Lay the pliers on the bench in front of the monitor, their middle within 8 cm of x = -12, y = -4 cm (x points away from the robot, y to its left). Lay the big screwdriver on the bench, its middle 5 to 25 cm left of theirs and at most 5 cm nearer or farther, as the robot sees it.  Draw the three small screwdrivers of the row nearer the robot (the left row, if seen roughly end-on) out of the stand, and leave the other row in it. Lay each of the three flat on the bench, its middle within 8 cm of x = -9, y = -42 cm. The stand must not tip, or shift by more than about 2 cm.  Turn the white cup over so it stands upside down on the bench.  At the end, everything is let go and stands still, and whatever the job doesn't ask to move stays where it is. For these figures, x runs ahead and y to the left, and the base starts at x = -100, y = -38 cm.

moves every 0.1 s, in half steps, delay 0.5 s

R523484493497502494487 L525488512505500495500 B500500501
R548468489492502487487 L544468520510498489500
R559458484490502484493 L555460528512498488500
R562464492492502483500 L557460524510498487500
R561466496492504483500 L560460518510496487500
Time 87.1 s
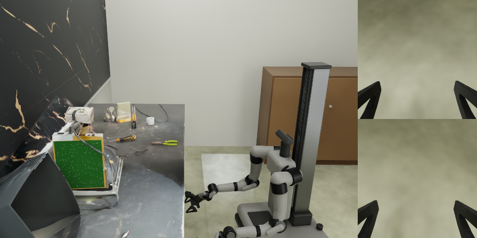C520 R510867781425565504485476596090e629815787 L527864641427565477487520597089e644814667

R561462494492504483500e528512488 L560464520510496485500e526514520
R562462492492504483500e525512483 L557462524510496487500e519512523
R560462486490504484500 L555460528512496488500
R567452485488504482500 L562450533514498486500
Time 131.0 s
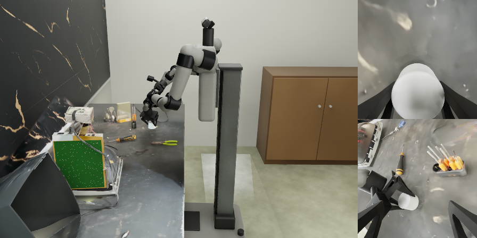C520 R452667807444552436468557575076e560626819 L456705770517593533590499457049e492635679

R498496514510498504500e500508492 L498496504
R498494516510498504500e500512490 L498496504
R496490514508500504500 L500498502
R496492512508500504500
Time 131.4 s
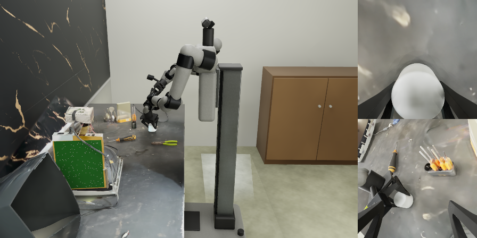C520 R451666811443556440466551579076e560627818 L456709770517594530590498456049e492635682

R496494512508498504500
R498496506
R500496502e500504496
R500496502
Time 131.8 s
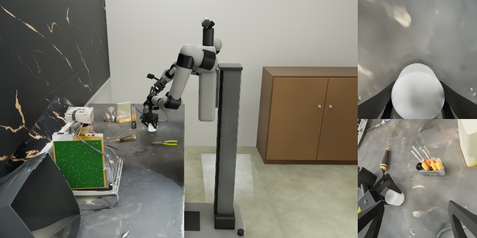C520 R451666814442559444464544582076e560628817 L456709771517594530590499456049e492635682

R500494500
R500494498
R500496498
hold
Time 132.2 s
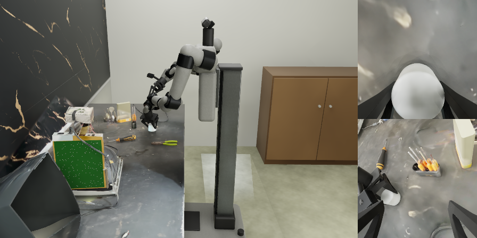C520 R450666816442561446463540584076e560628817 L456709771516594531590499455049e492635682

hold
hold
hold
hold
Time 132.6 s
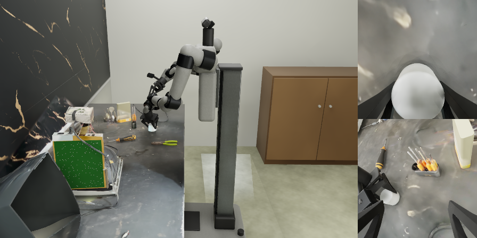C520 R450666816442560446463540584076e560628817 L456709771516594531590499455049e492635682

hold
hold
hold
hold
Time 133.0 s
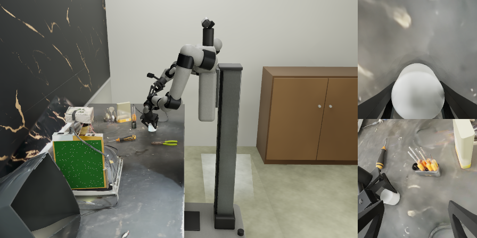C520 R450666816442560445463540584076e559628817 L456709771516594531589499455049e492635682

hold
L500496500
hold
L500496502
L500496502
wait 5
L500496500500502500527
L498496500500502500527
L500496500500500500517
hold
L498472496
L496448494
L486430486498506502500
L479432475494510504500
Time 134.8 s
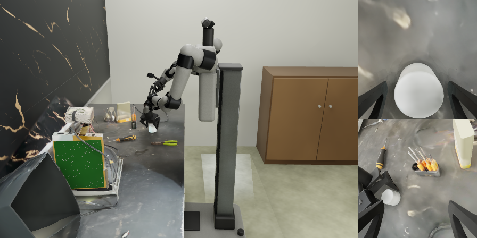C520 R450666816442560446463540584076e559628816 L456709771517594531589499455074e492635682

L467462453490516508500
L456488441486524510500
L471502457490516506500
L465504455488516508500
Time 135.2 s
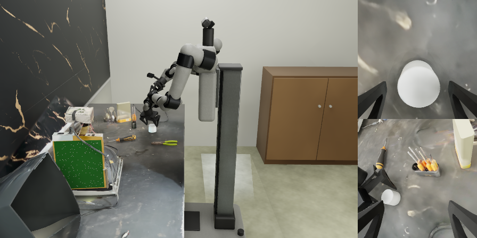C520 R450666816442560446463540584076e559628816 L455701771516594530589500453074e490633680

L459506451488524512500
L459504453488518510500
L460506449488516510500
L456504447486524512500
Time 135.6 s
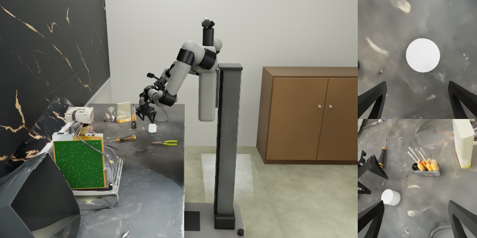C520 R450666816442560446463540584076e559628816 L449696764514596523582502443074e486627675

L459502453488518510500
L459504451488518510500
L454504449488524512500
L459504453490516510500
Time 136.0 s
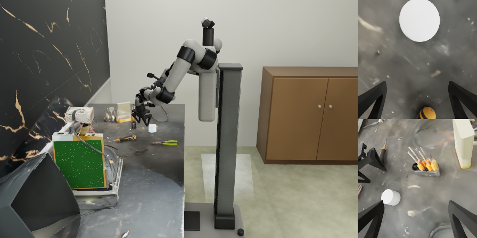C520 R450666816442560446463540584076e559628816 L443697756509598515573504432074e483623673

L459500455490514510500
L459500461490520512500
L457500459490518512500
L475498473496510506500
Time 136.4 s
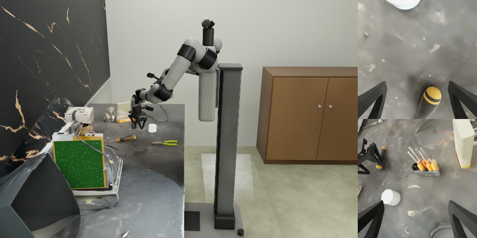C520 R450666816442560446463540584076e559628816 L435699746503600505559503419074e481618671

L481498481496508506500
L477498479496508506500
L475498477496508506500
L481498483498508504500
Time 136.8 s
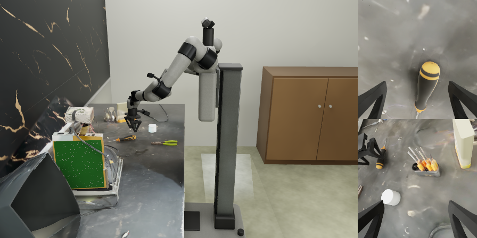C520 R450666816442560446463540584076e559628816 L428700739497600499549501413074e479615670

L484496486498506504500
L484496484498504504500
L484496486498504504500
L484496484496504504500
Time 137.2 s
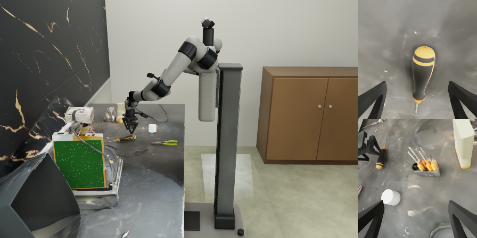C520 R450666816442560446463540584076e559628816 L424701734493600496542500409074e478613670

L486496486
L490494496
L494494500
L494494500
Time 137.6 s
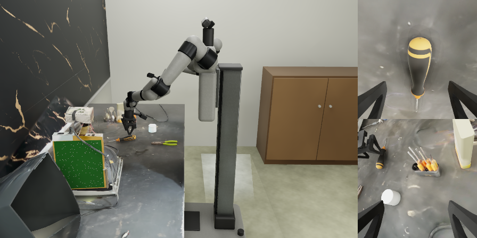C520 R450666816442560446463540584076e559628816 L422701732490599495538499408074e478612670

L494494500
L494494500
L496496498
hold
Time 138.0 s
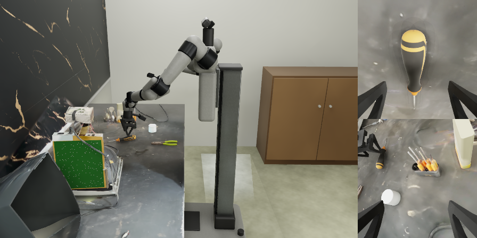C520 R450666816442560446463540584076e559628816 L421702730489599493537498407074e478612670

hold
hold
hold
hold
L504516504500502500479
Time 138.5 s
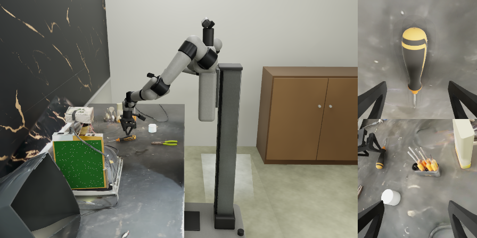C520 R450666816442560446463540584076e559628816 L420701730489599494538498407074e478612670

L508530508500502500479
L512534512500500500489
L516530516
L512522514
L510518510
L508516510
L508514510
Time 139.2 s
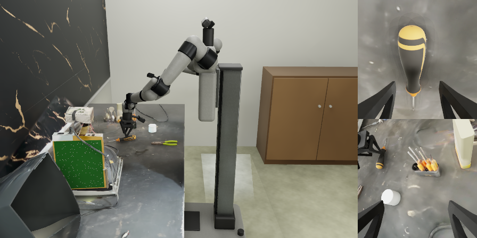C520 R450666816442560446463540584076e559628816 L420706730488599493537498407052e478613672

L508514510
L508514510
L508510508
L506504508
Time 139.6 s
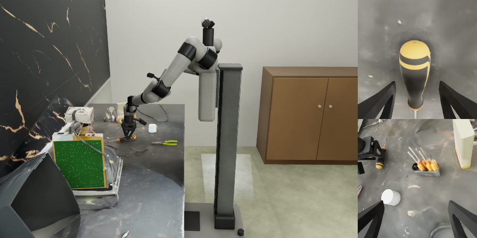C520 R450666816442560446463540584076e559628816 L421710731488599493537498407052e479615674

L502500506
L502498506
L504498504
L504498506
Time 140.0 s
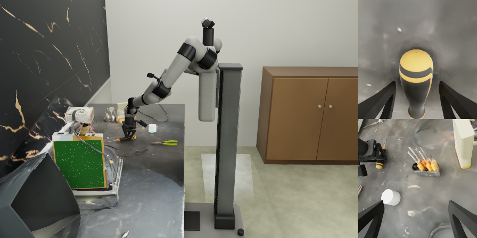C520 R450666816442560446463540584076e559628816 L422712732488599493537498407052e479616675

L504500504
hold
L502496504
hold
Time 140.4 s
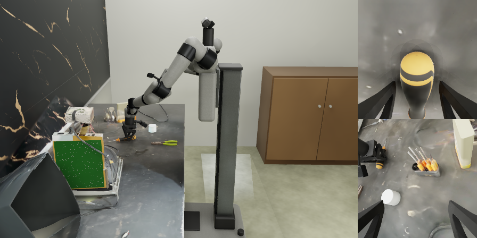C520 R450666816442560446463540584076e559628816 L422713732488599493537498407052e479617675

hold
L500498498500502500460
L500498498500502500460
L500496498500500500461
L500496500500500500471
L498496500500500500471
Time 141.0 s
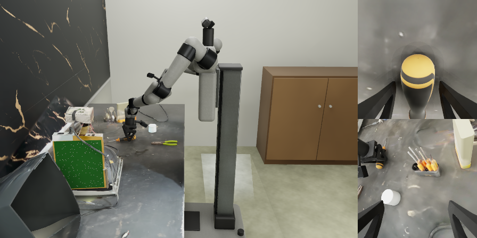C520 R450666816442560446463540584076e559628816 L423713732488599493537498407052e479617676

L500496500500502500471
L500470498
L500442500
L505424482500498500490
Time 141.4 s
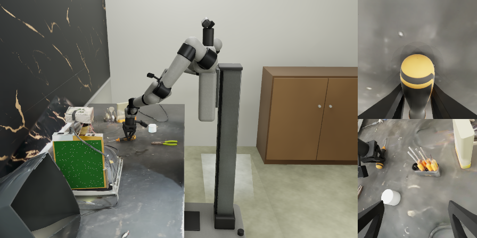C520 R450666816442560446463540584076e559628816 L423713732488599493537498407029e479617675

L511426460498494502490
L526456431496492500490
L534480419496490498490
L538490417496490498490
L524494445496494498490
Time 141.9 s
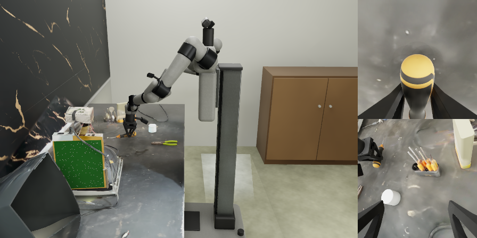C520 R450666816442560446463540584076e559628816 L423705734488599495536500407029e479615671

L523490451496494500490
L530488445498492500490
L540488429498492498490
L524494441498492500490
